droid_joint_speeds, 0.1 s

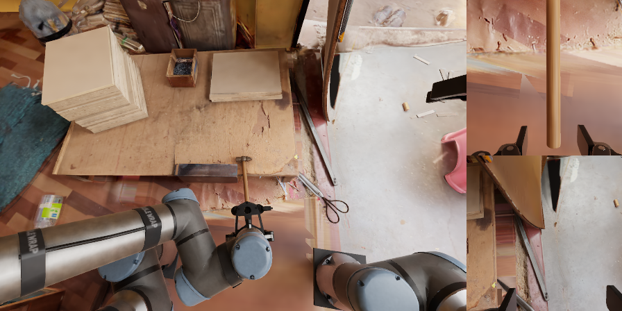R joints -71 -54 -112 -78 81 17, 379 -363 544, 46 -1 -89, 0 -100 1, 87. L joints -146 -81 -147 -39 97 -68, 93 -7 168, 13 2 -99, 20 -98 0, 53. Camera 81 -2 886, 36 11 -92, 14 -99 -7

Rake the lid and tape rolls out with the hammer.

[0.00, 0.00, 0.00, 0.00, 0.00, 0.00, 0.00, 0.02, -0.43, -0.10, 0.53, 0.00, 0.02, 0.40]
